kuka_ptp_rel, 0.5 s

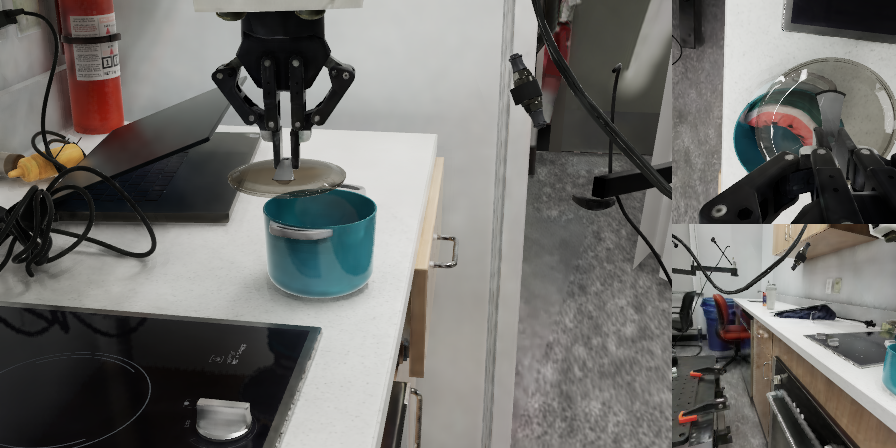R joints -14 19 -13 -98 4 116 56, 582 -278 139, -1 0 -100, 99 11 -1, 12. Camera 410 476 374, 15 -92 -37, -99 -16 0

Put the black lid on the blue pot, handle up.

PTP_REL {A1 -0.78, A2 0.01, A3 -0.21, A4 -0.44, A5 0.26, A6 0.53, A7 -1.31}
GRIP(0.0)
